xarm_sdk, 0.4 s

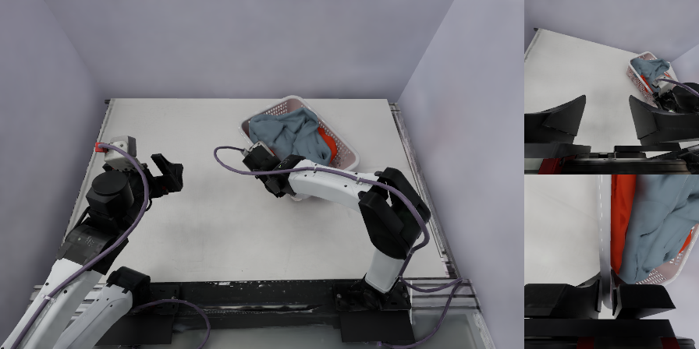R 313 -86 81, 59 -9 -80, 50 -74 45, 13. L 262 230 249, 96 -13 -26, -5 -95 31, 88. Camera -124 5 858, 52 -3 -85, -2 -100 2
right.set_servo_cartesian([313.4, -86.4, 81.4, 150.8, -22.8, 46.6])
right.set_gripper_position(122)
left.set_servo_cartesian([262.2, 229.9, 249.3, 129.2, -66.1, 45.6])
left.set_gripper_position(850)

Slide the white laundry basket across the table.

right.set_servo_cartesian([253.2, -59.4, 84.6, 153.3, -22.0, 63.1])
right.set_gripper_position(0)
left.set_servo_cartesian([262.2, 229.9, 249.4, 129.1, -66.2, 45.6])
